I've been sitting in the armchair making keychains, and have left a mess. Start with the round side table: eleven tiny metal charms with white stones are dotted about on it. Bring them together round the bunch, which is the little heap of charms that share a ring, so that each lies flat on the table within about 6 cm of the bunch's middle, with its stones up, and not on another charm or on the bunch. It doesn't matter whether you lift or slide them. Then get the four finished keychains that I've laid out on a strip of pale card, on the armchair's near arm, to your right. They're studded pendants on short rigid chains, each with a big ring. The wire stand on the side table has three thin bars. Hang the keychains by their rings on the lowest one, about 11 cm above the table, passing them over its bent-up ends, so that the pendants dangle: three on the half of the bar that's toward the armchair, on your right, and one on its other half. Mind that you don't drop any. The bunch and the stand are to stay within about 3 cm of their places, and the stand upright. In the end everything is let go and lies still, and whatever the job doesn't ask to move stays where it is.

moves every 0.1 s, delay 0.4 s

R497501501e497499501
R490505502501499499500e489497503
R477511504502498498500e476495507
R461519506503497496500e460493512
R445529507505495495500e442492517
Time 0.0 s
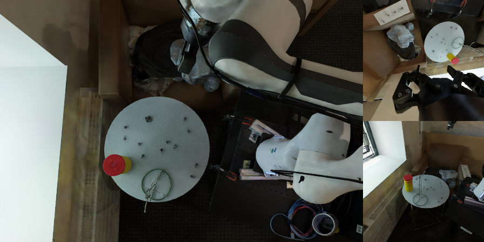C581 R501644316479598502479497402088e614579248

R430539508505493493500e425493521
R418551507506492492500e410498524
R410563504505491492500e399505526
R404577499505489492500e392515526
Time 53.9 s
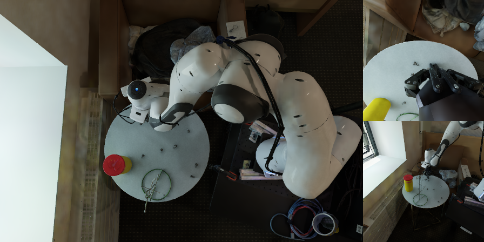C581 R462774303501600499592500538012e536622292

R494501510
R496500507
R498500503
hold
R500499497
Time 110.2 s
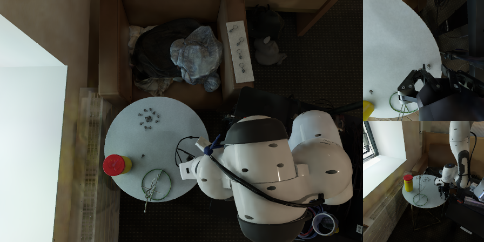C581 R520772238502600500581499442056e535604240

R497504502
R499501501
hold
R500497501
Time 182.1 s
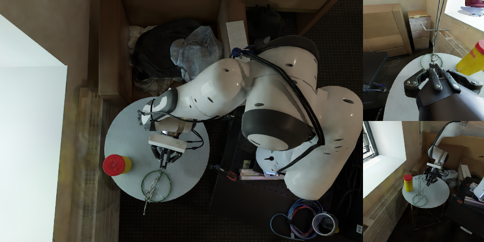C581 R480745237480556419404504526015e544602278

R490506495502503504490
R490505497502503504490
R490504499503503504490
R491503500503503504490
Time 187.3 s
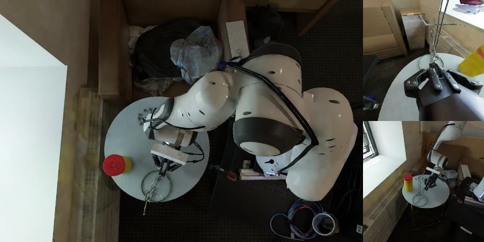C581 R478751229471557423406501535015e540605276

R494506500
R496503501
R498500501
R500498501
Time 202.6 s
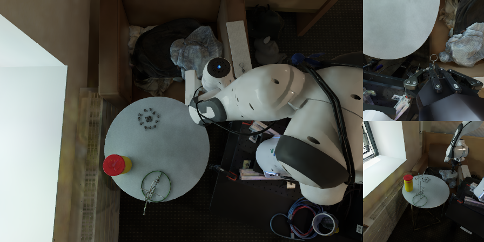C581 R527747311503600500496500600015e559586262

R472481459495478520490
R470479462494479520490
R466478464493479520490
R463478462492479520490
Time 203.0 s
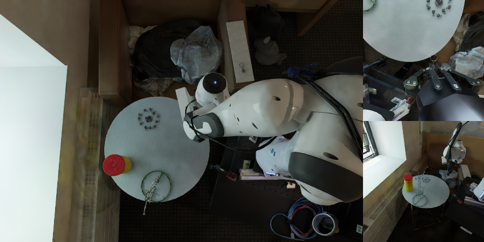C581 R518747296492600496473502596015e561585259

R462478462491479520490
R463479461490479520490
R465479461489480519490
R466480461489480518490
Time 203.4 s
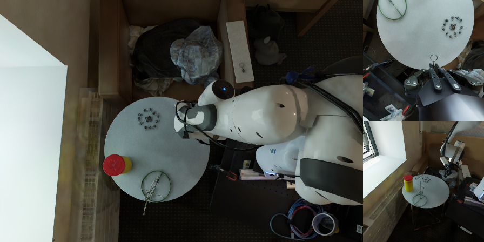C581 R511745284478596485452502588015e562584259

R467481461488480516490
R467483461488480515490
R468487460487480514490
R471493460486479512490
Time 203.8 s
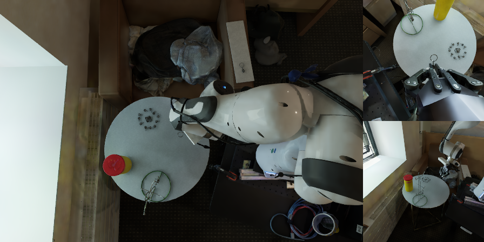C581 R501743272467589468434502575015e562584259

R473499460486478510490
R475504460485477509490
R477508459485476508490
R479511459484476507490e457531515
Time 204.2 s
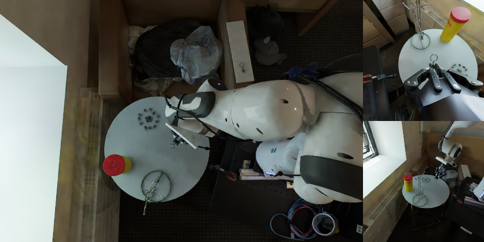C581 R491738260461577450420500561015e560586261

R486510471488482504490e467525511
R489513475492487502490
R493513477496490500490
R495510476497491500490
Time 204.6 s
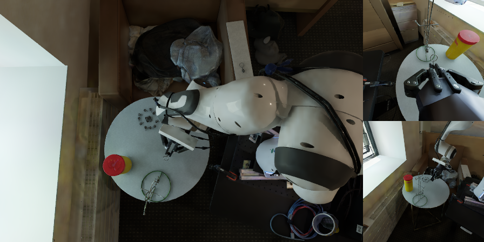C581 R484739248467564431410499543015e552591264

R497505478498492500490
R497504479498494500490
R498502482499496500490
R498502484499497500490
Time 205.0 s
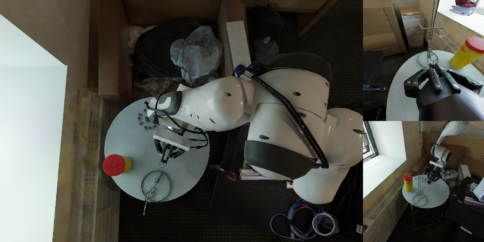C581 R480744242472558424406499535015e544598266

R497501485
R496501486
R496502487
R495502487
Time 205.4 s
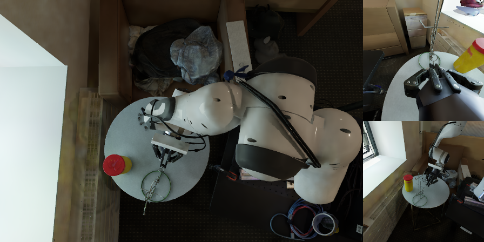C581 R480746237475557422405500531015e540600265

R496502488
R496500491
R497499493
R497498494
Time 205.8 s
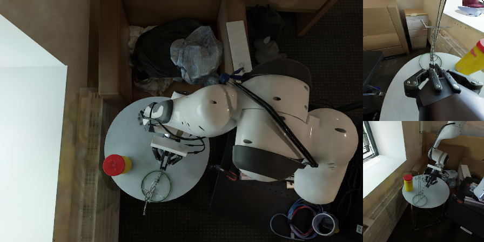C581 R479748235475557421405500530015e539601265

R497497495
R498497495
R498497495
R499497497
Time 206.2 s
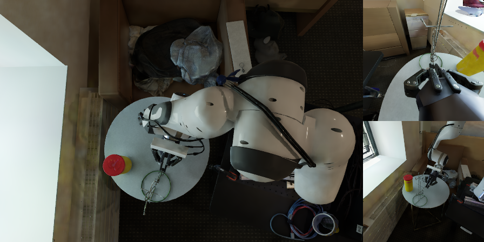C581 R479748234475556421405500530015e538602265

R500496499
R500496500
R500496501
R500496501
R500496501
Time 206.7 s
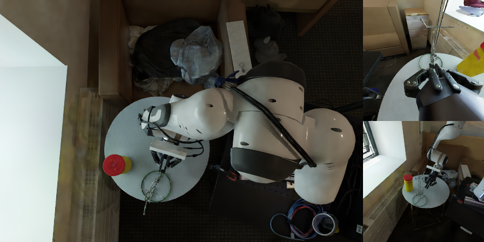C581 R478749232476557421404500529015e538602265

R501496501
R501497501
R502498501
R502499500
R503499500
R503500500
R503500500
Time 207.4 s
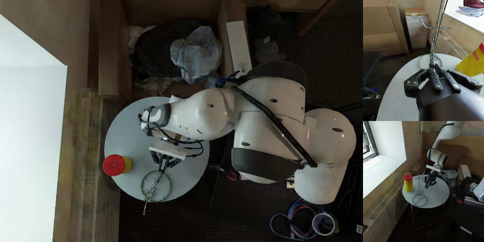C581 R478748233475557422404499529015e539602265

R502499500
hold
hold
hold
hold
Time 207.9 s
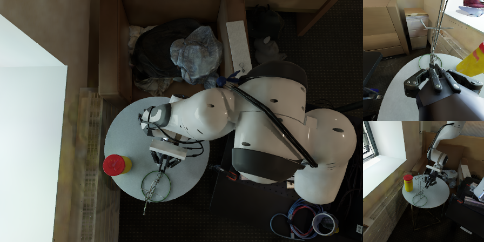C581 R478748232475557422405500530015e539602265

hold
hold
R498501500
R496501499
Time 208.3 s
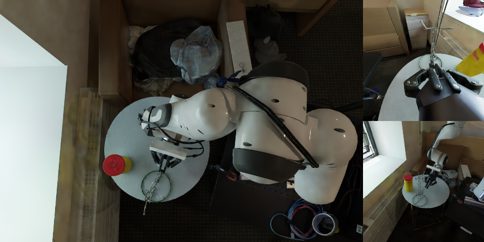C581 R478747233475557422405500530015e539601264

R494501498
R492501498
R492501498
R492501498
R493501498
R493501498
R494502498
R496502498
R498503498
R500504499
R501505499
R501504500
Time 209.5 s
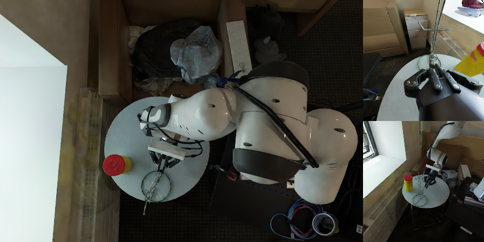C581 R476747232475557422405500530015e539601264

R501504500
R501504500
R500503500
R500502500
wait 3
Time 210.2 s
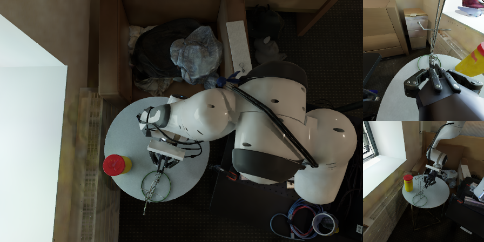C581 R476747232475557422405500530015e539602264

hold
R500503499
R501505498500501500490
R499507495500502500490
R497509492500504500490
R496507493500504500490
R497507493500503501490
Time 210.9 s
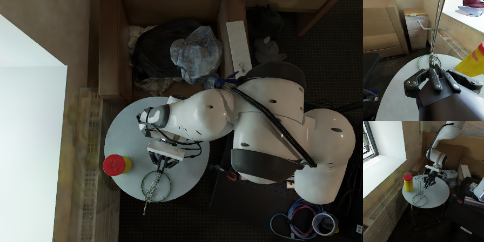C581 R476748232476557422405500530015e538602264

R497508495500503502490
R497507496500503502490
R497508496500503502490
R497509496500503502490
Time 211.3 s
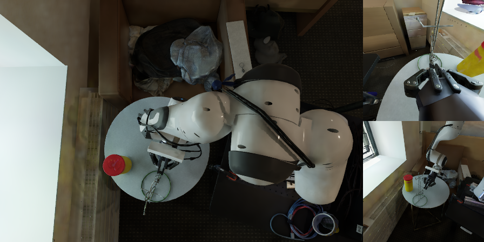C581 R476750230474558422405502532015e537603264

R497509496500503503490
R497506496500502503490
R498504497500502503490
R498502498501501503490
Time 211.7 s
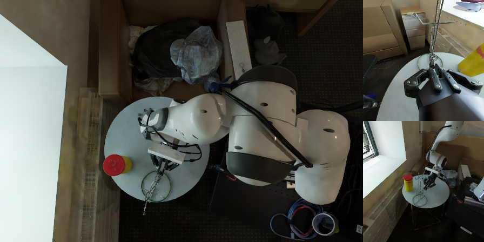C581 R476752230473558423406503535015e536604264

R497500498501501503490
R498499498
R498499498
hold
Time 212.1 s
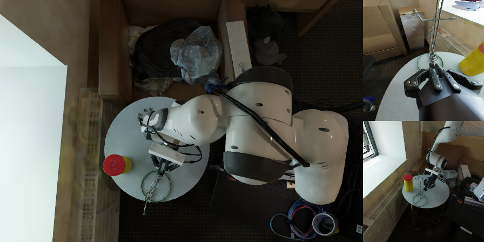C581 R476754229471557423407503537015e535606264

hold
hold
hold
R502500501
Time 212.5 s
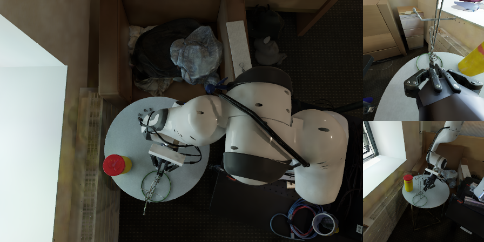C581 R475754229470557424407501537015e535606264

R502500501
R502499501
R502499501
hold
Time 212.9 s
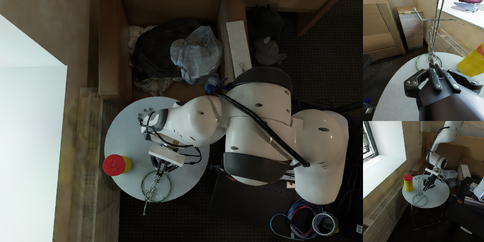C581 R475754228470557424407500537015e535606264

hold
hold
hold
hold
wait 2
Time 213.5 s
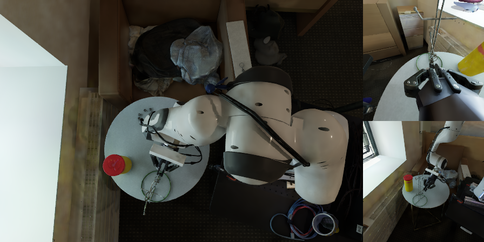C581 R476754229469557424407500538015e535606264

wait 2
R498499496
R496499492
R495499490
R494499490
R495500494501500500521
R496501497501500500521
R500494508501500500521
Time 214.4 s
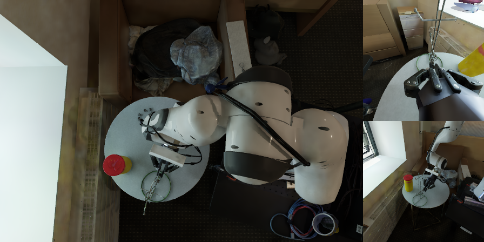C581 R475754227469557424407500537015e535606264

R504488518501500500512
R510481529502494499500
R516475537502487499500
R523472540504480498508
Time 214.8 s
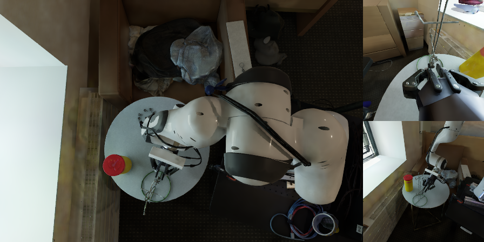C581 R475753226469556423407500537036e535605264

R526473540505477496508
R527478538507475496512
R527483537508474496505
R528489536509474496505
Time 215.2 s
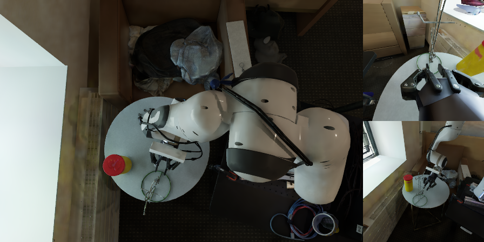C581 R478750234476558422404498528037e538603265

R529494537510474496500
R530496538510474496500
R531497538511473497500
R531497538511473499500
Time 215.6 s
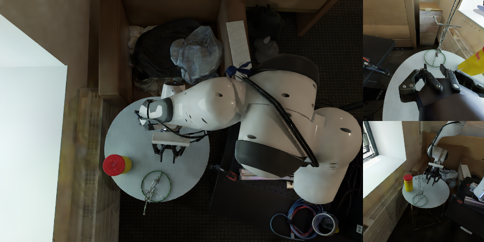C581 R486745245496563423400496503049e542600267

R531497538511472500500
R531496539510471501500
R531495540510471501500
R531495541510471502500
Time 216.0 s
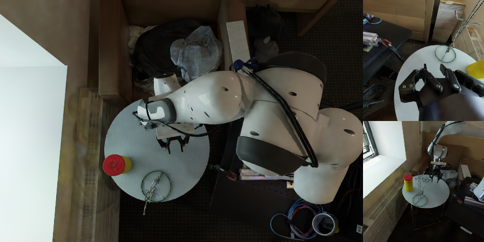C581 R495745256514570430403498478049e543599267

R531495541510471503500
R532496541510471504500
R533497541511472504500
R534497541510472505500
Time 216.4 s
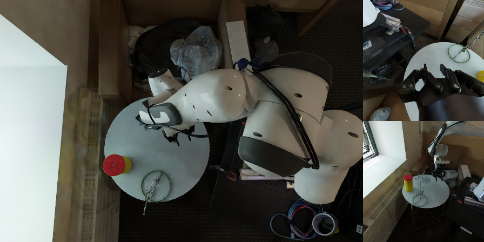C581 R504746266529576442412497452049e544597267

R534497541510472506500
R534496541509471507500
R533496541509471507500
R533495541508472507500
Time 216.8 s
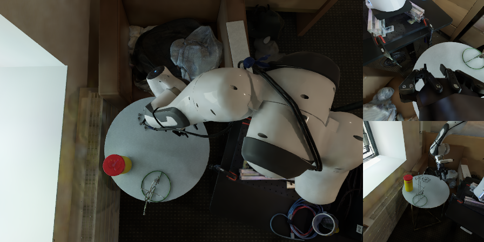C581 R513747277539581456428497430049e546596266

R532495540508472508500
R531495540507472508500
R531495539506472509500
R530495538505472509500
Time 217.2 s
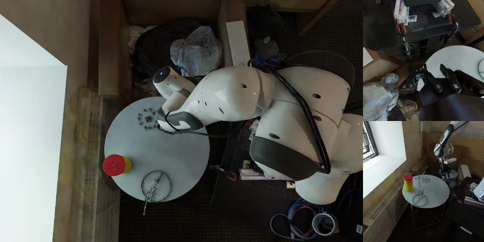C581 R522748288543586472450497414049e549593266

R530496538505472509500
R530496539504472509500
R529496539503472510500
R529496539501472510500
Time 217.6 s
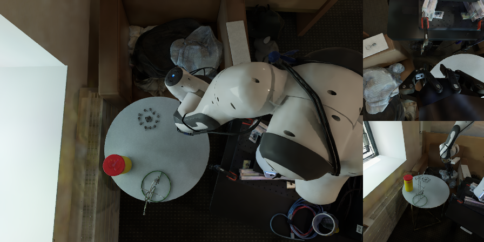C581 R531750299541590487475498403049e554590266

R529496538501473510500
R528496538500473510500
R528496537500473510500
R527496537499473509500
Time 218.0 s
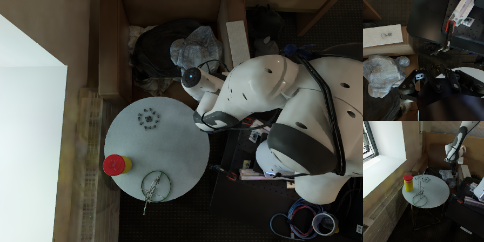C581 R540751310534594500503499400049e558589268

R527497538499473509500
R527498538498472509500
R527500539498472508500
R527502538497472508500
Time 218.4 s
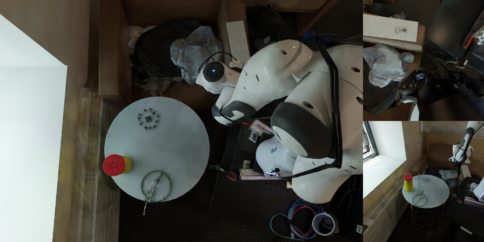C581 R549752320524597506529498404049e562588274

R526504537496472507500
R526506538496472507500
R525507541496473506500
R524508544495473506500
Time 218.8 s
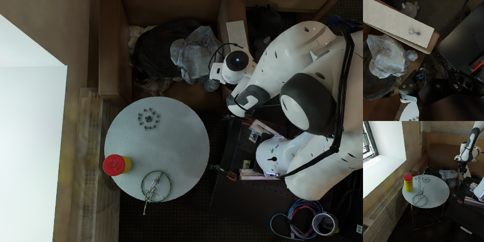C581 R558752330513599507554499416049e570588281

R524511544495473505500
R524516542495472503500
R523521542496472502500
R517530535497473501500
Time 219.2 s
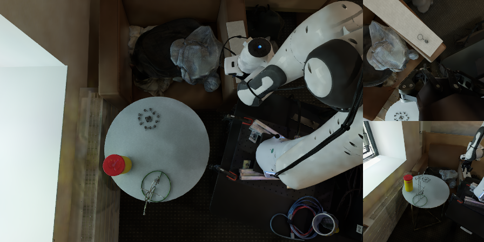C581 R567753339504600505575500434049e582589290

R511535528498475500500
R506536521498479500500
R502534515499482499500
R501530512500485499500
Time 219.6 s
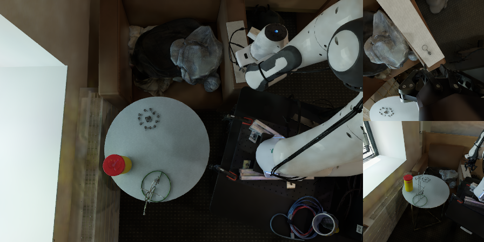C581 R576755350500600502590501456049e593593298

R501526510501487499500
R502522509501489499500
R502518509501491499500
R501516509501494498500
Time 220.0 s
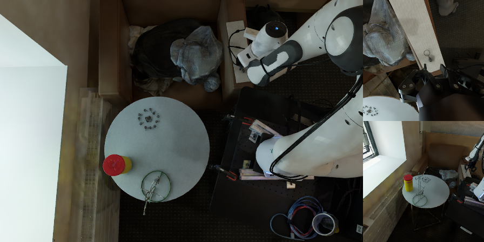C581 R577763352499600499596501473049e596599305

R501515509501496498500
R502516508501496498500
R502516508501497498500
R502514508501497498500
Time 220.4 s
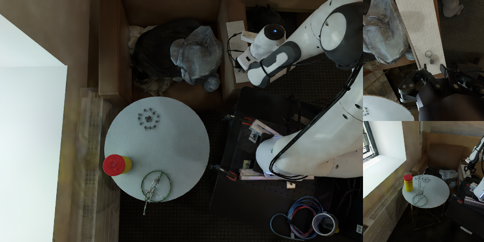C581 R577768353498600499598501480049e597603309

R502512508501497498500
R502509508502497498500
R502508507502497498500
R502507507502497498500
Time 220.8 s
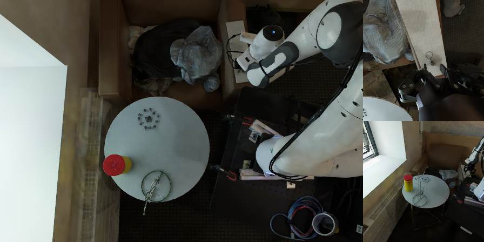C581 R577770353498600499598501481049e596605310

R502507506501498498500
R501506505
R500505504
R499503503
